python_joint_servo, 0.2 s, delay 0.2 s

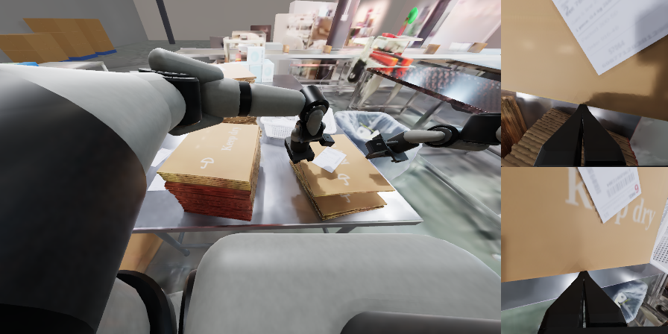R joints -70 84 -77 -89 5 -23 -44, 461 -388 134, 33 26 -91, 91 17 38, 0. L joints -81 8 -75 -93 65 70 -5, 447 -112 129, 19 -15 -97, -97 -18 -17, 0. Torso joints 517. Base. Camera 63 61 499, 69 0 -72, 0 -100 0
right.servo_j([-1.224, 1.460, -1.343, -1.559, 0.081, -0.394, -0.772])
right.gripper.move(0.000)
left.servo_j([-1.406, 0.147, -1.304, -1.627, 1.137, 1.214, -0.092])
left.gripper.move(0.000)
torso.move(0.517)
base.move(0.000, 0.000, 0.000)

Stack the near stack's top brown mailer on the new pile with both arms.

right.servo_j([-1.052, 1.369, -1.284, -1.346, -0.031, -0.540, -0.646])
left.servo_j([-1.270, -0.041, -1.389, -1.433, 1.158, 1.152, 0.042])
base.move(0.000, 0.000, 0.001)
